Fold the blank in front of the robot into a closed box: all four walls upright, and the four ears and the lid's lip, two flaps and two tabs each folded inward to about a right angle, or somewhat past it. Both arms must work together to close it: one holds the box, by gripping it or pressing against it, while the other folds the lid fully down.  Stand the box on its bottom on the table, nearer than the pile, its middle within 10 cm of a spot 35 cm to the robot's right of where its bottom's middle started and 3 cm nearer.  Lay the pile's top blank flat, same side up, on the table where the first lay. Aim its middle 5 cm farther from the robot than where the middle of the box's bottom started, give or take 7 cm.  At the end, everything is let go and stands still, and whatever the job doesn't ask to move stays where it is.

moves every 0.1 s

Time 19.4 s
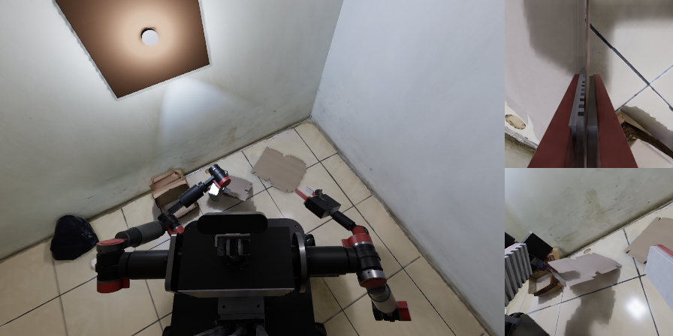C562 R552781372435527571569560541071e614772250 L455831386500600503469503405001e410765331

R493500502495498508500 L504488502501498500500
R492500502494497509500 L504487502
R495500502497498506500 L502492501501499499500
R496500502497498506500 L503492502
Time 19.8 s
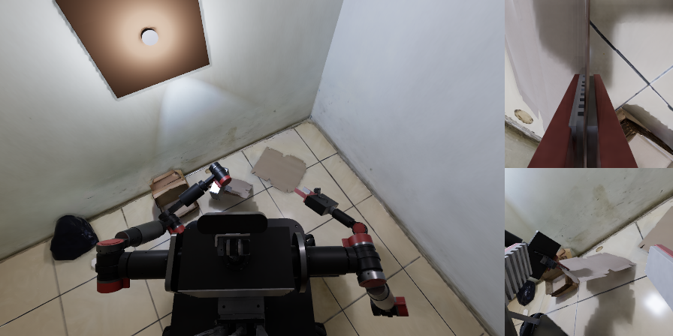C562 R550781373430525567561570538071e614774254 L457826387501600504471505405001e411764332

R493500502495498509500 L504489501501498500500
R492499502495498510500 L503488501
R495499501497498506500 L502492501
R495500502497498506500 L503492501501498499500
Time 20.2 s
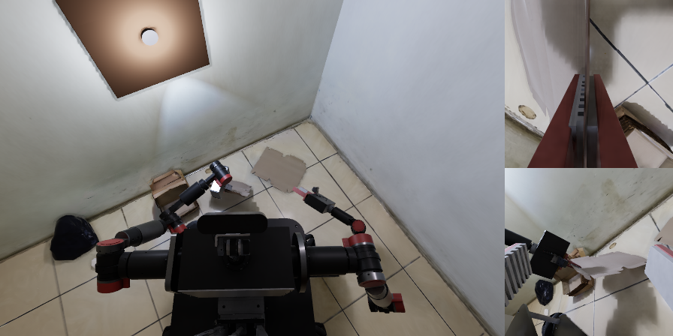C562 R547781373425521563551579535071e612776257 L458822388501600506473506404001e412763332

R493500502495498509500 L504489502
R492500502494497509500 L504487502502498500500
R495500502497498505500 L502492501
R495499502497499506500 L502493501
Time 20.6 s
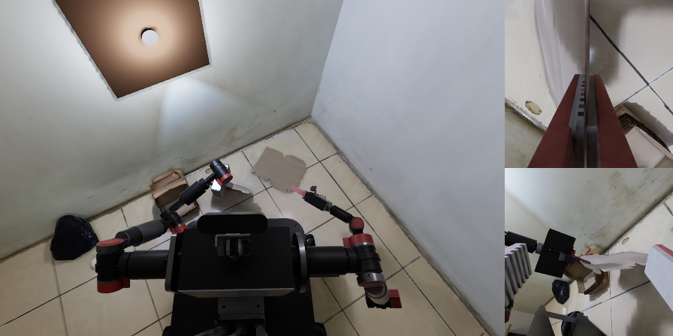C562 R544781374421517559541586530071e611778260 L459817389501600508475508403001e413762333

R493499502495498509500 L504488502501499500500
R492500502495497510500 L505486502501498499500
R495500501497498506500 L502492501
R495501501495498504500 L502492501501499500500
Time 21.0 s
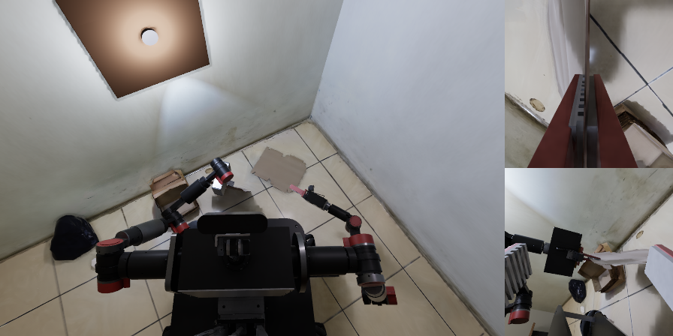C562 R542781375418512555530592525071e609779263 L461813389502600509477509403001e414761334

R493502502492496506500 L504489502502498500500
R493502502492496507500 L505487502
R496500502495498504500 L502492501e499495505
R495500502495497504500 L502492501501498500500e498496505
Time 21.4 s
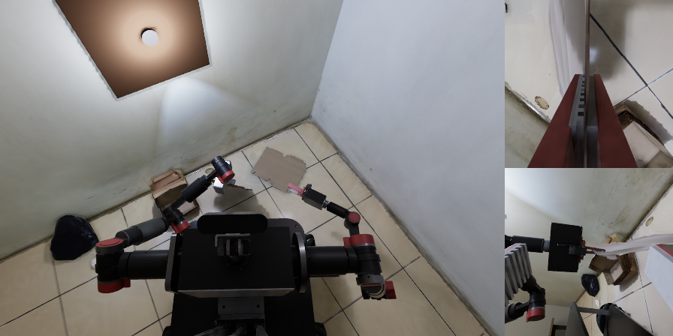C562 R539781375414511550521596516071e609780268 L462809390502599510479511403001e415759335

R493502502492496506500 L503488502
R492502502491496507500 L504487503501498499500
R495501501495497504500 L503492501
R496500501495497503500 L502492500502499500500
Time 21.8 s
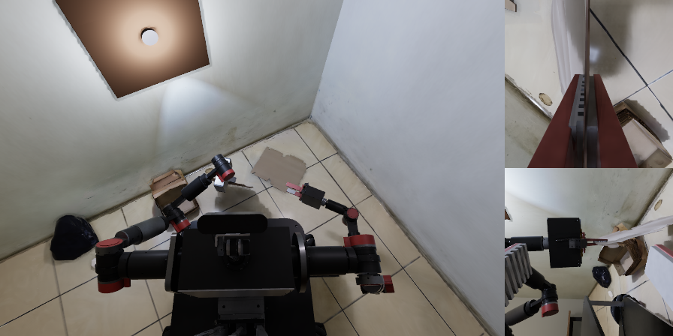C562 R536782376411509544513599506071e609781273 L464804391502599512481513403001e416758336

R494501502493496505500 L502488501
R493502502492496506500e493504512 L503487501502498500500
R495501501494498505500e493503508 L502490500
R495500501495498504500 L501490500502499499500
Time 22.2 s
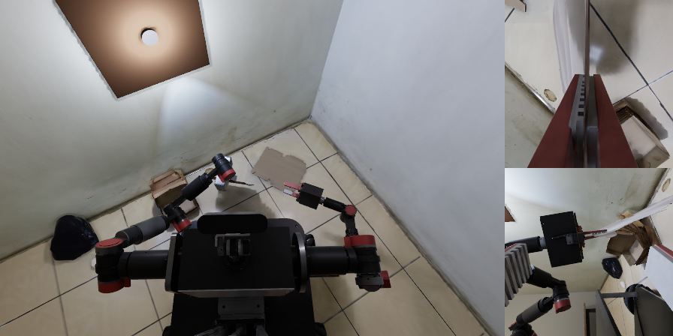C562 R533783376408507539506600496071e607782277 L465800391502599515483515403001e417757337

R494501502493496505500 L501488499503499499500
R493502502493496506500 L500487499503498500500
R494501501494497505500 L500489499503498500500
R494501501494497505500 L501488500503499499500
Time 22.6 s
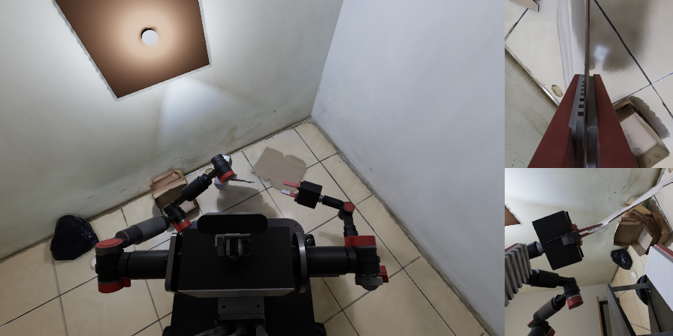C562 R531784377406504534499599485071e606783281 L465794391502598520485520403001e418757337

R494501502493497506500 L501487499503498499500
R493501502493496506500 L501487499503498500500
R494501501494497505500 L501489499502499500500
R494501501493498503500 L501488499503498500500
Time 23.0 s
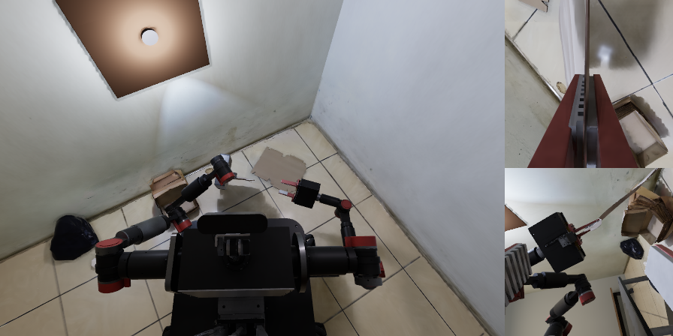C562 R529784377404500529493596474071e605784285 L465789390502597524487524404001e419756337

R494503501491498502500 L500486500503498500500
R494503502491498502500 L501486500503499499500
R495503502493498502500 L501489499503498499500
R494503502493498502500 L500489499503498500500
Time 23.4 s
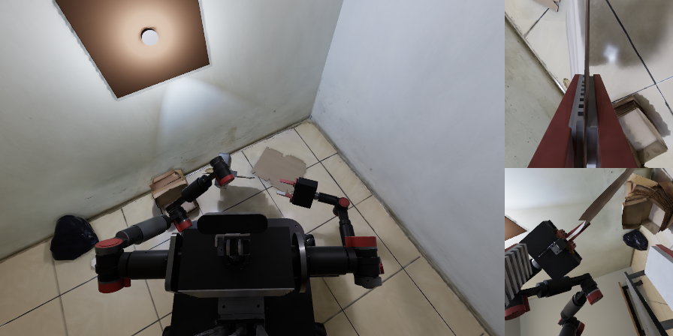C562 R526786378403501526491592462071e604784288 L466783390502596529489529405001e420755337

R493503501492498502500 L500487499503499500500
R494503501491498503500 L501486499503498499500
R495503501492498502500 L501488500502498499500
R494502502493498502500 L501488500502499500500
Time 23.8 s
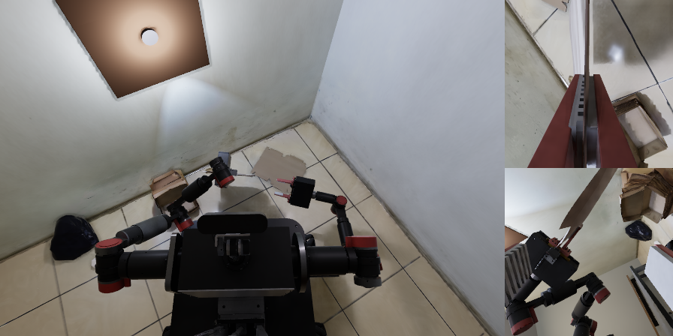C562 R524787378403502523490586450071e603784291 L466778390502595532491532406001e421754337

R494503502492498502500 L501487499503498500500
R494503501491498502500 L501486499504498499500e507499497
R494502501493498502500 L500488500503499499500
R494503501493498502500 L501489499502499500500
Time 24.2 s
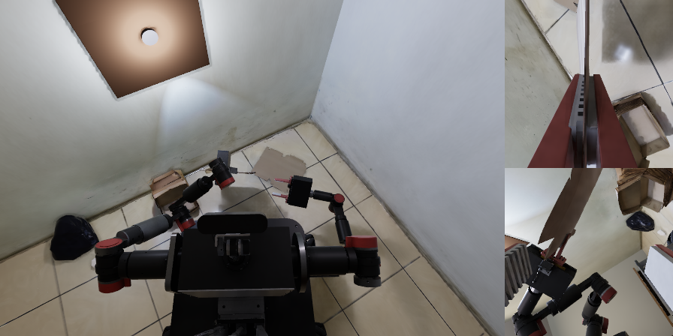C562 R521788379402502520489579440071e602784294 L467772390502593537493537407001e423753337

R494503502491498503500 L501487499
R493503502491498503500 L501486499501499500500
R494502501493498502500 L501489499
R494503501492498502500 L501489498498499500500
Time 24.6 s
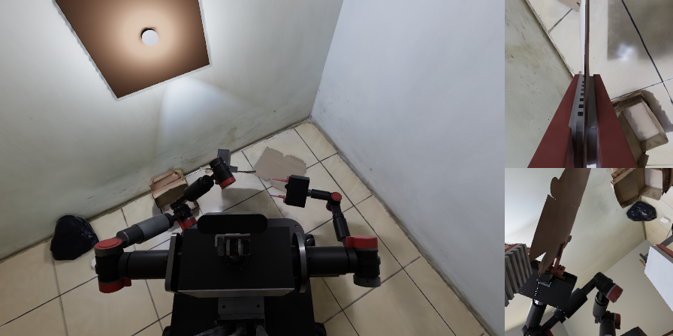C562 R518790379401501517489570429071e600784297 L467767389501593538494538408001e426750338

R493504501490498503500 L501487497495500500500
R493504502490497503500 L501486497495501500500
R495502501494498501500 L501492499
R495502501494500501500 L501492499497501501500
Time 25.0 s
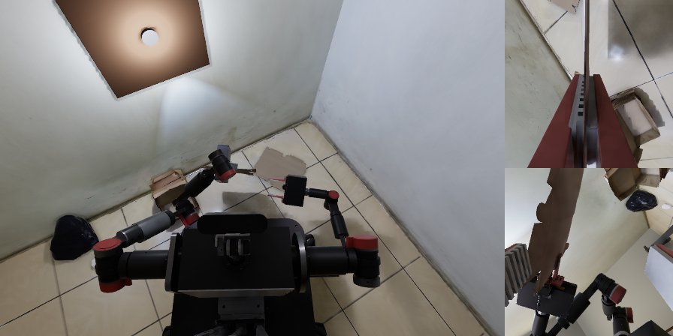C562 R516791380401500514489560421071e599783300 L468762388502595532493532406001e428745340

R494505502490500502500 L501488498495501501500e500481511
R493506502489500502500 L501486497494501501500e499479512
R495503501494500501500e492501501 L500490499497501501500
R495504501494500501500e491501501 L501491499497501500500
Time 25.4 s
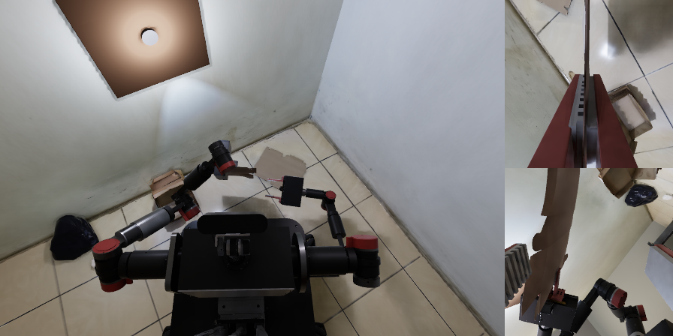C562 R513793380401501514488549414071e596784301 L468758388501597526492526404001e429738344

R493505501490500502500 L501488497495501500500
R492505501489500502500 L501485497495501501500
R495504501494500501500 L501491498497500501500e496485509
R496504501494500501500 L501491498497500500500e494485509
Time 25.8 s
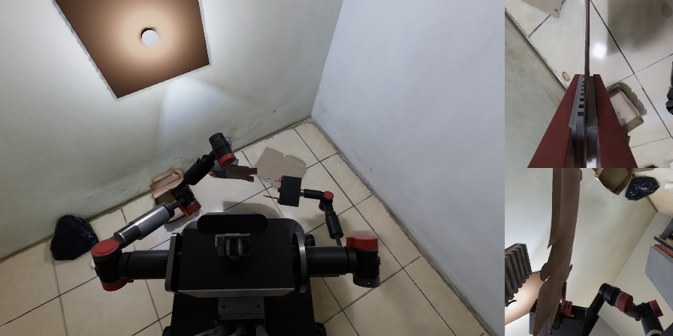C562 R511795380401500514487537408071e594784301 L469753386501598519490519402001e430731346

R494504502492500502500 L500489498495501500500
R494504502492500502500 L501489498495501501500
R495504501493500501500 L501490498496501501500
R495504501493500501500 L500491499497501500500
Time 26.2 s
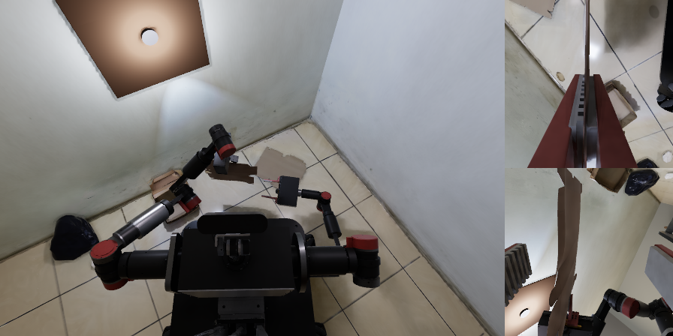C562 R508797381401500514487526404071e592784302 L469749386501599513489513401001e430725348

R495504501493500501500 L500492499497501500500e496486506
R496503501494500501500 L501492498497500501500e496486506
R497502501495500501500 L500493499497500501500
R497502501496500501500 L500493499
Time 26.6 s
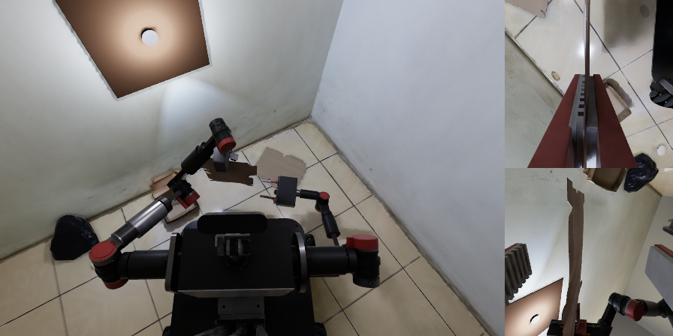C562 R507798381401500514487517402071e591784303 L469746385500600508488508401001e429720349

R497503501496500501500 L501494499498501500500
R497502500497500501500 L501496499
R498501500497500501500 L500496499499500500500
R498501501497500500500 L500496499498500500500
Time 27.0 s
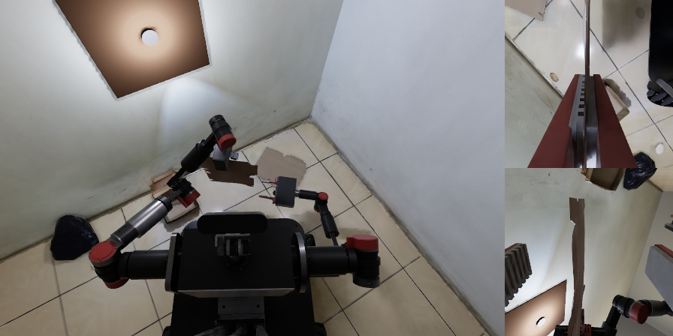C562 R506799381401500514486512402071e590784303 L469744385500600506487506401001e430717349

R498502501497500500500 L500496499
R498502500 L500496499499500501500
R498501500498500501500 L500497500e496492503
R498501500497500501500 L500497500499500500500e495493504
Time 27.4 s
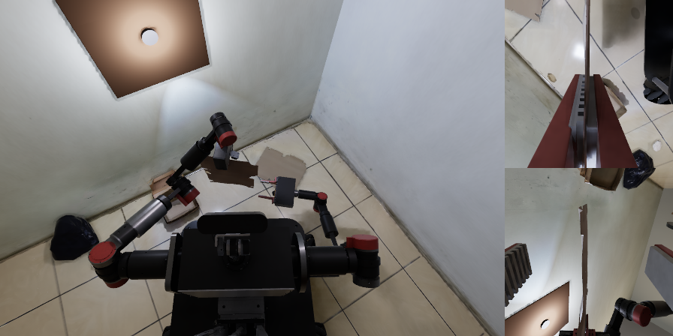C562 R505800382401500514486508401071e590784304 L470742384500600504487503401001e430715350

R498501500 L499497500
R499501501498500500500 L500497499499500500500
R499501501497500500500 L500497499
R498501500 L500497499498500500500
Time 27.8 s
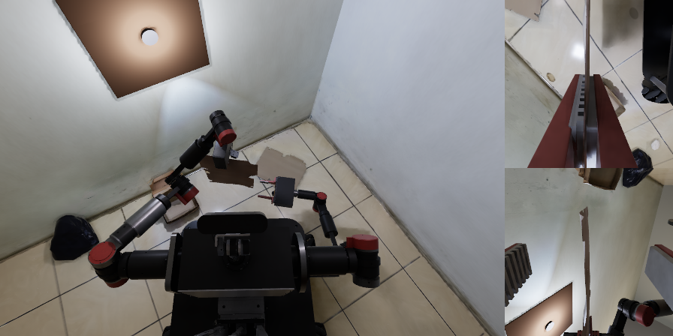C562 R504800382401500514486505401071e589784304 L469741384500600502487502401001e429713350

R498501500498500501500 L500497500
R498502501497500501500 L500497500
R499501501 L500497499499500501500
R499501500498500500500 L500497499
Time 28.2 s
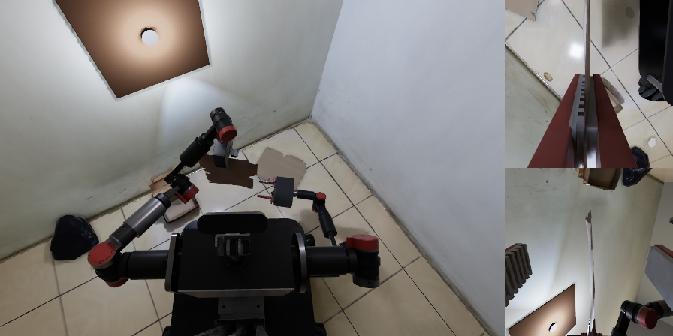C562 R504801382401500514486501401071e589784304 L469740384499600500487500401001e429711350

L500498500
hold
hold
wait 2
R494500501500500500479
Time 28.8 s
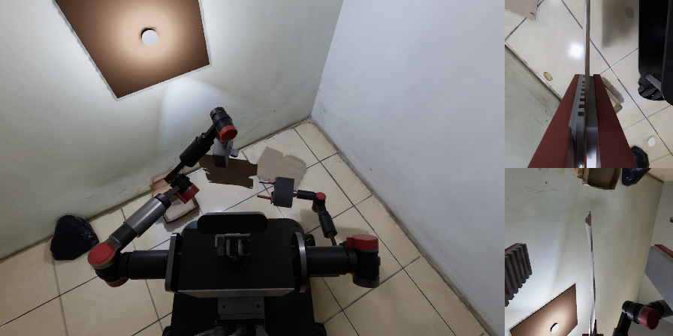C562 R503801382401500514486500401066e588784304 L469740384499600500487500401001e430710350

R488501502500500500479
R486501502500500500488
R486501502
R486501502
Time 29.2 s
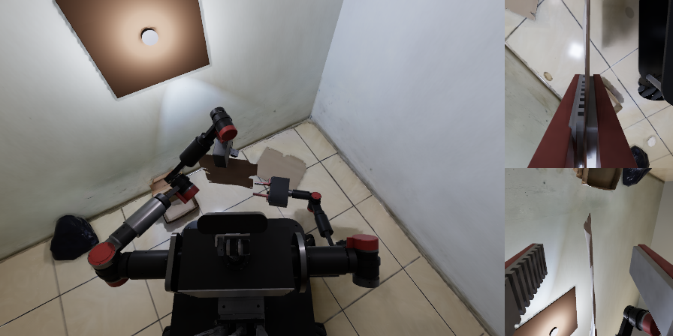C562 R497801383401500514486500401051e585784305 L469740384499600500487500401001e430710350

R486500503
R491500502
R491500502
R487501502
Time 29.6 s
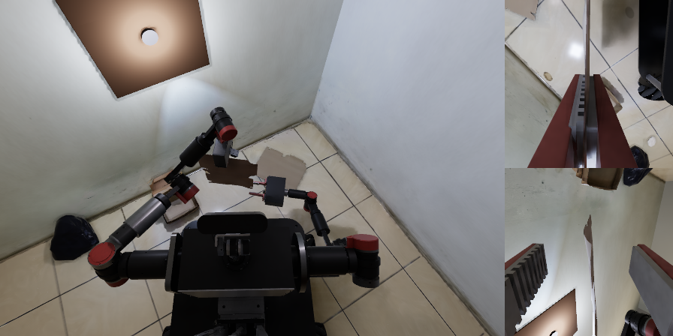C562 R493802383401500514486500401051e582784307 L469740384499600500487500401001e430710350

R486501502
R486501502
R486500502
R486500502
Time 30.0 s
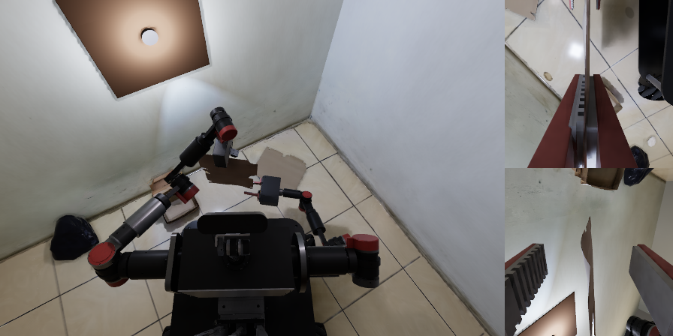C562 R487802384401500514486500401051e578783308 L469740384499600500487500401001e430710350

R491500501
R496500500500500500460
R498500501500500500460
R499500500500500500466
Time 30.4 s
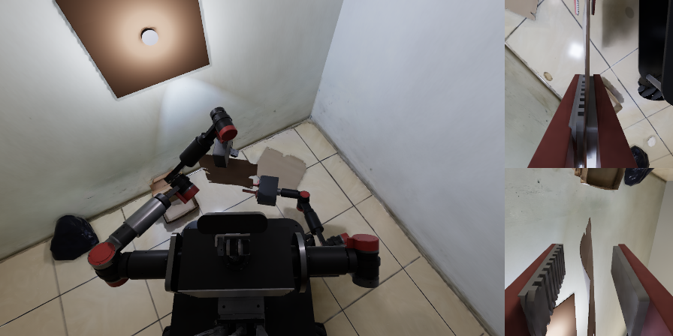C562 R485802384401500514486500401023e577783309 L469740384499600500487500401001e430710350

R500500500500500500478
R500500501508500499491
R501500502516500497500
R501500502517500496500
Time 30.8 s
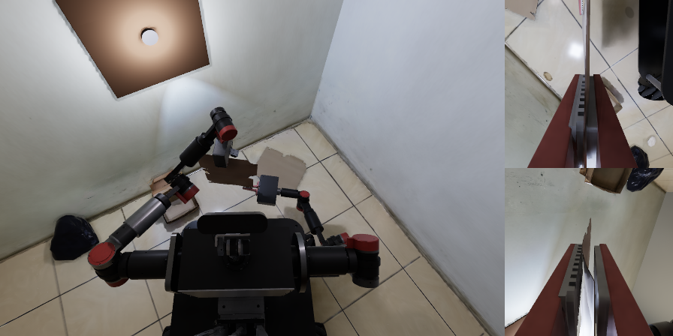C562 R485802385401500514486516402007e577783309 L469740384499600500487500401001e430710350

R500500502517500497500
R500500502517500497500
R500499503517501496500
R501499502517501496500
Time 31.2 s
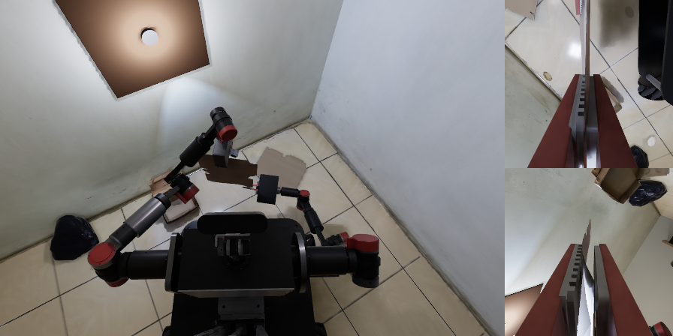C562 R485802386401501514487542410007e577783310 L469740384499600500487500401001e430710350

R501499502517500497500
R500499502518500497500
R500499501517500497500
R501498502517500496500
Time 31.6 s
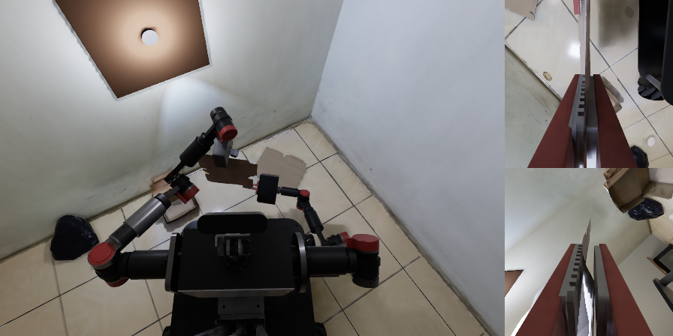C562 R485801387401500515489566425007e576782310 L469740384499600500487500401001e430710350

R500498502518500496500
R500499501517500497500e495500499
R500498501517500497500e494500499
R501497502517501497500
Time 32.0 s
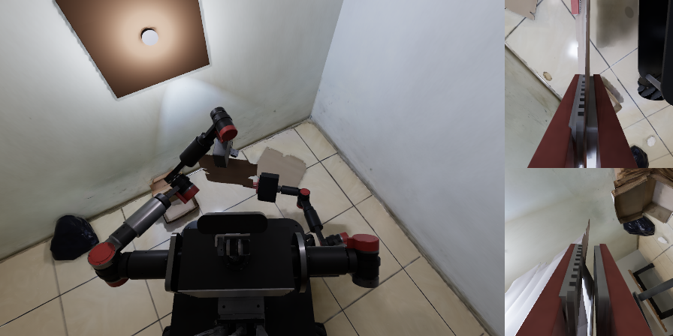C562 R485800388401500515492584446007e575782310 L469740384499600500487500401001e430710350

R500498501517501497500
R502500500510500498511
R504501500502500499511
R509500499500500500505
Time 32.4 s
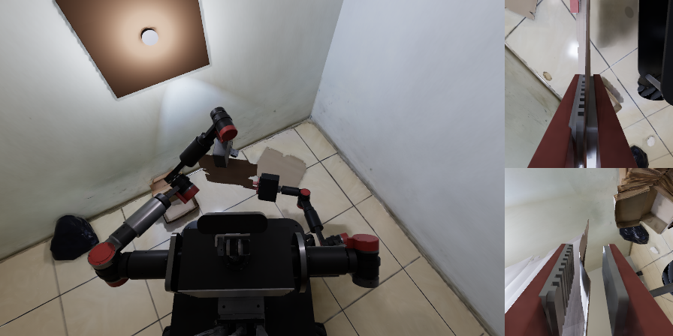C562 R486800387401501515494590457018e576783309 L469740384499600500487500401001e430710350

R513500498
R513500497
R513500497
R514500497
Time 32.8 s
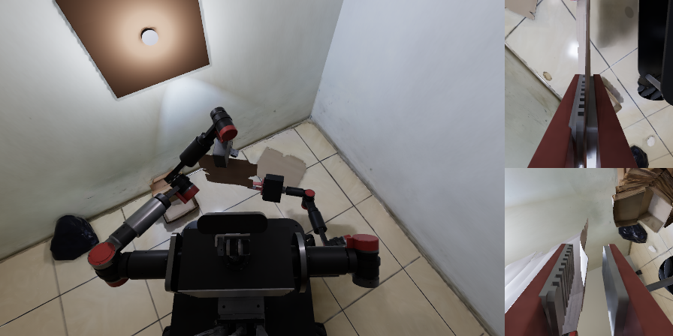C562 R491800386401501515494590457018e579783308 L469740384499600500487500401001e430710350

R514500498
R510500499
R510500498
R512500497
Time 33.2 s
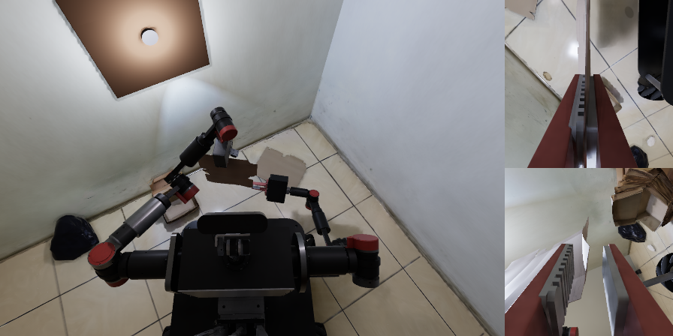C562 R496800386401501515494590457018e582783307 L469740384499600500487500401001e430710350

R513500497
R514500498
R514500498
R514501497
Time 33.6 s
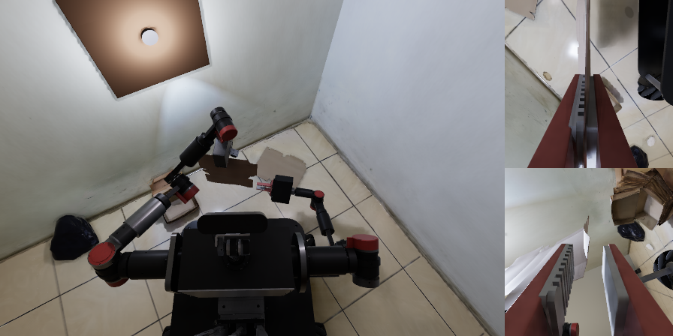C562 R502800385401501515494590457018e586784306 L469740384499600500487500401001e430710350

R510501498
R505499500492500498482 L500500500499509500500
R502498500484500497482 L500500500499516500500
R502498500482500496492 L501500500500517499500
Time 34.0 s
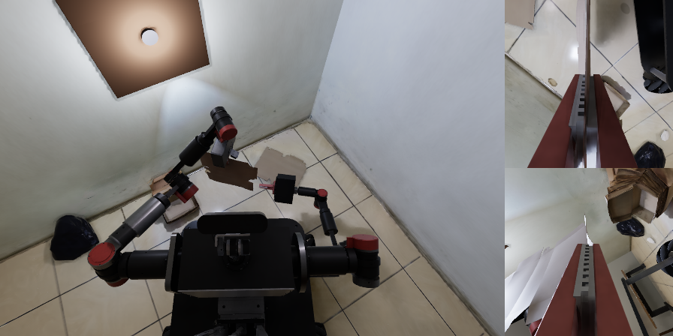C562 R505799385401506515496582443000e589784305 L470740384499600499471499404001e429709351

R503499500482500496500 L500500500500518500500
R503499500483500497500 L500500500500518500500
R503498500483500497500 L500500500500517500500
R503498500483500496500 L500500500500517500500
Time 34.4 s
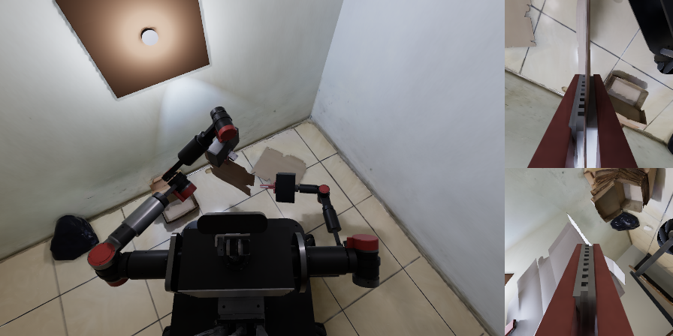C562 R506799385402516512501563422000e592783307 L470740384499600499446499416001e427709351

R502498500483499496500e501497509 L500500500500518500500
R495501500484499497500e495497511 L500500500500516500500
R489504500486499497500 L500500500500513500500
R490503500489499497500 L500500500500511500500
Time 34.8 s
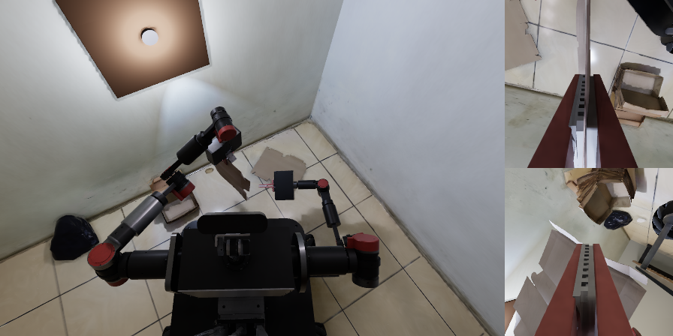C562 R504800385403524506505543410000e592781311 L470740384499600499428499431001e426708352

R491502500490499498500 L500500500500510500500
R490502499490499498500 L500500500500510500500e503503498
R491502499491499498500 L500500501500509500500e504504498
R492502500493499498500 L500500500500507500500
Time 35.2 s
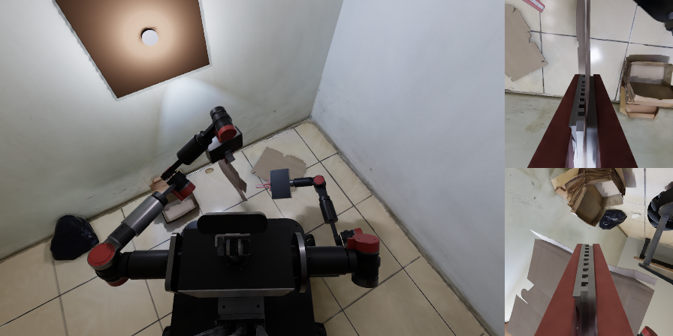C562 R500801385404528501508530405000e590780315 L470739385499600500418500442001e427708352

R493502500493499498500 L500500500500507500500
R494501500493499499500 L500500500500507500500
R494502500494499499500 L500500500500506500500
R494502500495499499500 L500500500500505500500
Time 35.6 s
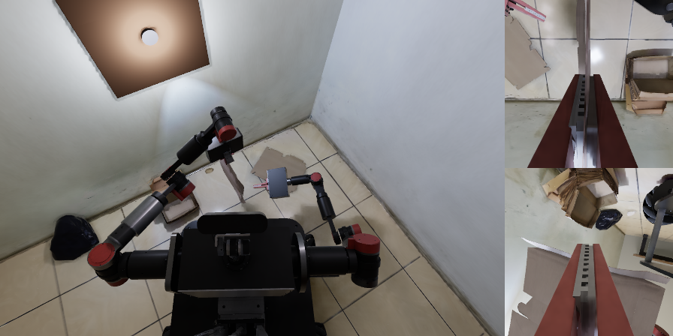C562 R498802385405531497509520403000e588779319 L470739384499600500413499451001e427708352

R495501499495499499500 L500500500500505500500
R496501499495500499500 L500500500500505500500e504504498
R497501500497500499500 L500500500500503500500e505505497
R497501500497499499500 L500500500500503500500
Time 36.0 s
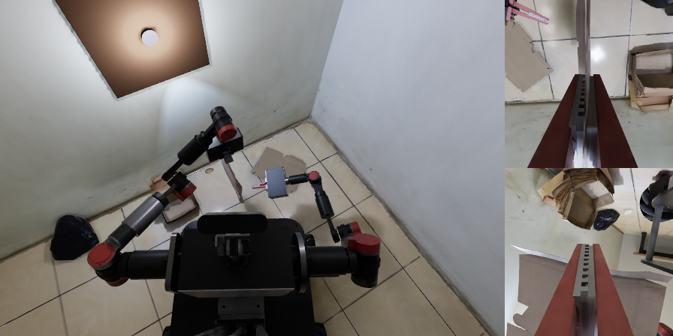C562 R496802384405532495510514402000e587778321 L470739384499600500410499456001e427708351

R497500500496499499500 L500500500500503500500
R497500500497500500500 L500500500500503500500
R497501500497500500500 L500500500500503500500
R497501500497500499500 L500500500500503500500
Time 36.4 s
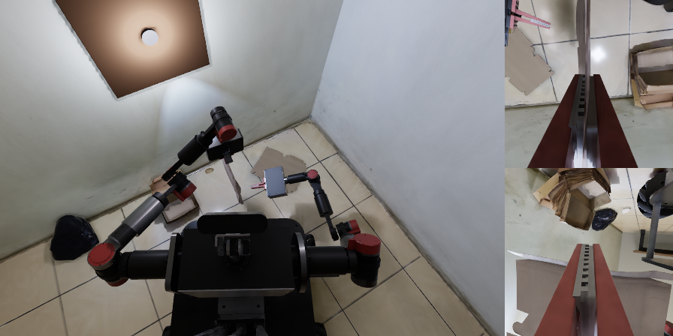C562 R495802384406533493511509401000e585777322 L470739384499600500408499461001e427708351

R497500500497500499500
R497501499 L500500500500502500500
R497501500497499500500 L500500500500503500500
R497501500497499499500 L500500500500503500500
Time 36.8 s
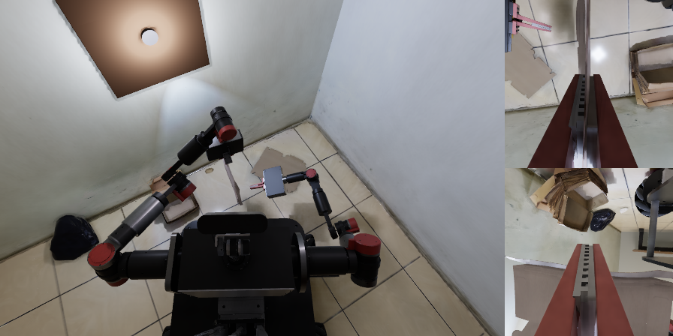C562 R494803384406534491512505401000e584776324 L470739384499600500407499464001e427708351

R497500500497500499500 L500500500500503500500
R498501500497500500500 L500500500500503500500e504504498
R497500500497500500500 L500500500500503500500e504504498
R498500499
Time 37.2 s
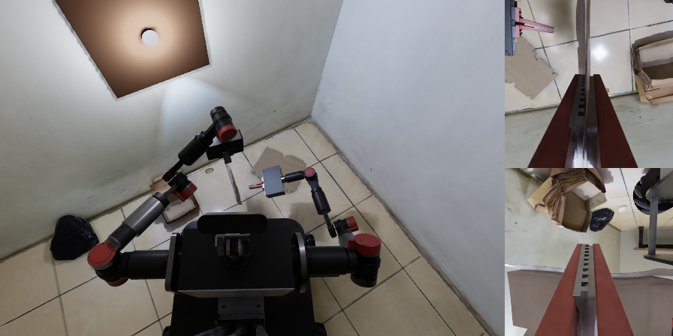C562 R492803384406534489512501401000e583776325 L470739384499600500405499468001e428708351

L500500500500509500500
L500500500500516500500
L500500500500509500500
hold
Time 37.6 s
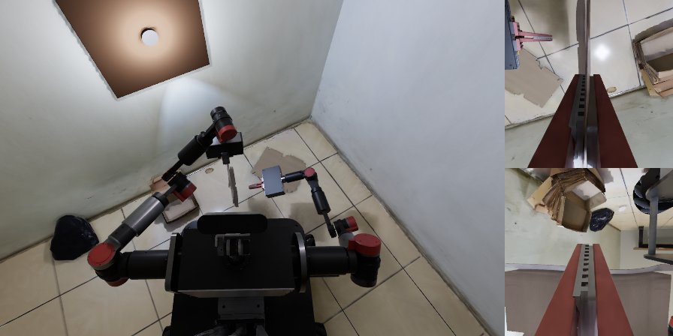C562 R492803384406534489512500401000e583776325 L470740384499600499402499482001e427708351

hold
hold
R494501500 L499500501
R488501499500499500500 L498500503
R486501498 L498500503
